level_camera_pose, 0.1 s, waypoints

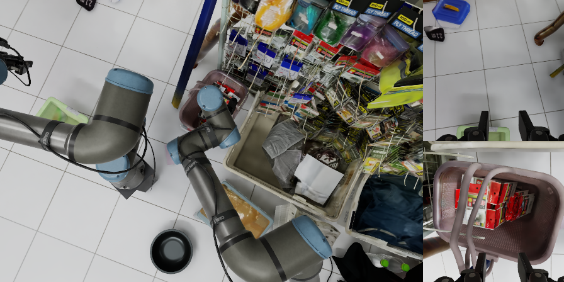R -10 1200 409, -1 97 26, -42 23 -88, 37. L -634 1030 497, 23 87 43, 89 0 -46, 34. Camera 1748, 0 98 21, 100 0 0
R497800352499597526458523412037 L342758374523587543589500454034

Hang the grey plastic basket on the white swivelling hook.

R506784334500596527458524413036 L342758374522588543589500453034
